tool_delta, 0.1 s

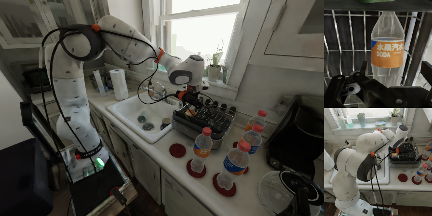R 187 416 644, 9 97 24, -76 -9 64, 85. Camera 563, 0 54 84, 100 0 0

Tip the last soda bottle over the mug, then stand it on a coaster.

R493496496504500503501
